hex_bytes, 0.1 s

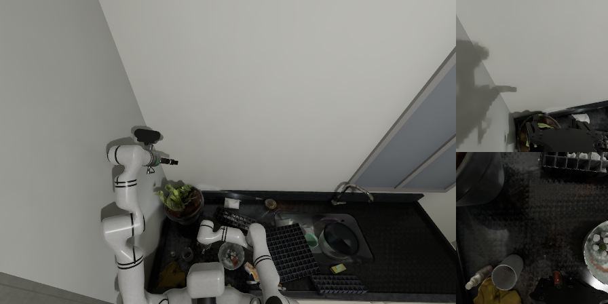R -116 1135 333, -10 100 2, 98 10 -19, 17. L -271 663 581, 8 79 61, 98 3 -17, 62. Camera 1255, 1 72 70, 100 -1 0

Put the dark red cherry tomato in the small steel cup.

8037C380B80080D8ACBE1800800800800800800000
